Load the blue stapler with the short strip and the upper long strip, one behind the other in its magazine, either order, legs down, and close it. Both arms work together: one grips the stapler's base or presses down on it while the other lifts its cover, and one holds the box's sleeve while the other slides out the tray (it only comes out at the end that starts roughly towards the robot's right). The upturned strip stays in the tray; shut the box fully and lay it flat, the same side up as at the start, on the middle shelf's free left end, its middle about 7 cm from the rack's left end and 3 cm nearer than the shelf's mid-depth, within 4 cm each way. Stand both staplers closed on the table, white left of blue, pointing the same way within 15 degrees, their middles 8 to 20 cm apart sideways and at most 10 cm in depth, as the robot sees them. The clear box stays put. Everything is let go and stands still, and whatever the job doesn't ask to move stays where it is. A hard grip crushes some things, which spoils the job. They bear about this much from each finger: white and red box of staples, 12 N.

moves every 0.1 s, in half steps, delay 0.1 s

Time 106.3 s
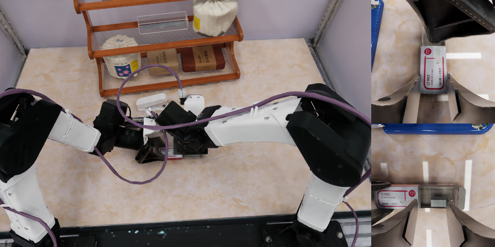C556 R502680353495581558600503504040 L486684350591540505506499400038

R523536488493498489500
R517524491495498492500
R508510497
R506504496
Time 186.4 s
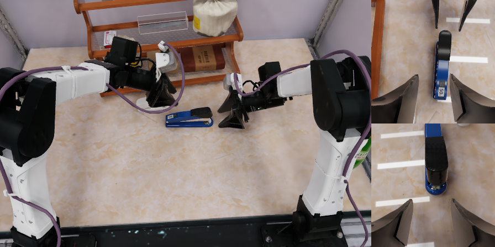C556 R525677374408539504506503600054 L486657382590542513514500401046

R515486493500530502500 L347488425494498506500
R511492515502522500500 L367492428496498504500
R509500515500516498500 L386488435500500502500
R509504509500510498500 L426478448502504498500
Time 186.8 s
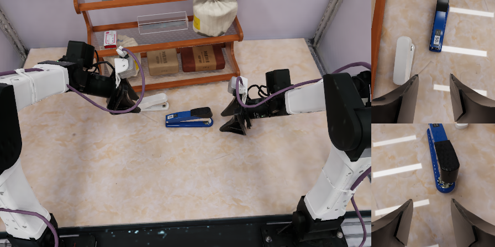C556 R525675372409538514516502599054 L461660375585549518522497403046

R510504505500508498500 L457476457502506494500
R510504503500506498500 L489472465503508492500
R510506501500506498500 L504470472503508490500
R508504501 L512466479503508490500
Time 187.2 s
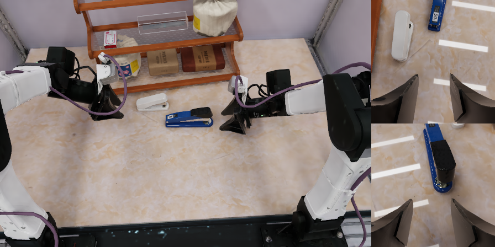C556 R525675373409538515517502598054 L454661372584551518522497403046

R504502500 L513466483503508488500
R504500502 L513466485503506488500
L513464487505506488500
L511466489505504490500
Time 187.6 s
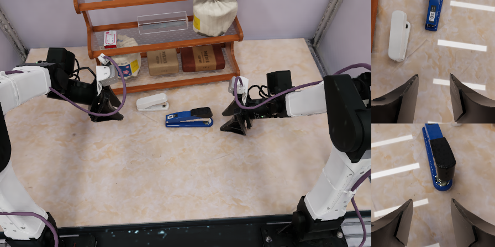C556 R526675373409539517519502598054 L455660371585550517521497402046

L509476493503504492500
L504490494
hold
L500506502
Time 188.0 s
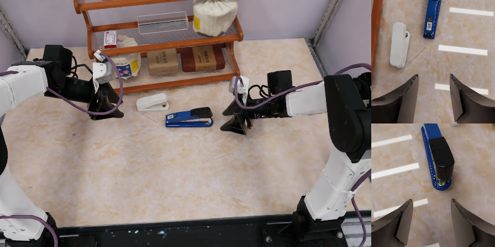C556 R526675373409539517519502598054 L456656369587546516519498402046

L498506504
L498506506
L498506504
L498506506
L498506506
L498504504
L498502504
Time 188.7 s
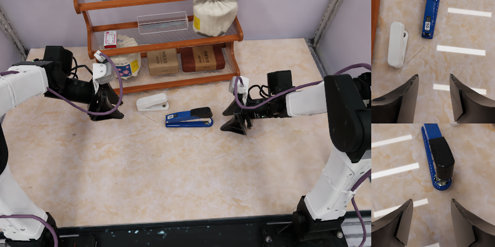C556 R526675373409539517519502598054 L456657369588546515519496402046

L500498504
L500498504
L500498504
L500498504
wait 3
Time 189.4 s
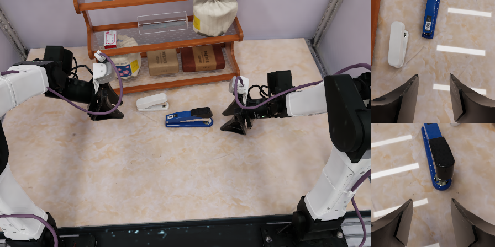C556 R526675373409539517519502598054 L456656369588546515519497402046

hold
hold
hold
hold
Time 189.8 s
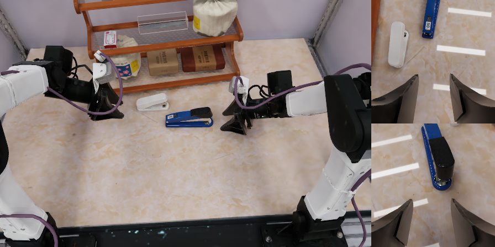C556 R526675373409539517519502598054 L456656369588546515519497402046

hold
hold
hold
hold
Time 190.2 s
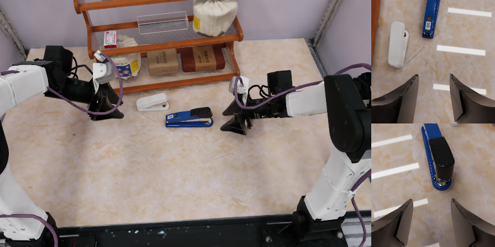C556 R526675373409539517519502598054 L456656369587546515519497402046

hold
hold
hold
hold
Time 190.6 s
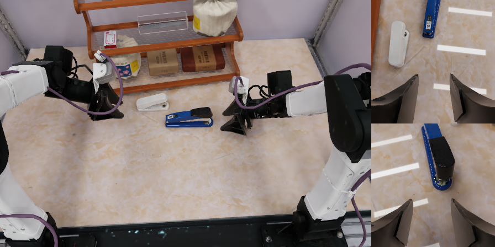C556 R526675373409539517519502598054 L456657370587546516519497402046

done
